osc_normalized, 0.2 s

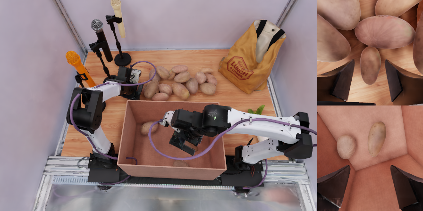R 55 -64 187, 15 30 -94, 92 -40 2, 87. L 359 222 26, 47 -17 -87, -33 -94 0, 64. Camera -200 15 947, 48 6 -88, 3 -100 -5

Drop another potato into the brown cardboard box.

[0.000, 0.000, 0.000, 0.000, 0.000, 0.000, -0.90, -0.004, 0.000, -0.005, 0.000, 0.000, 0.000, -0.37]
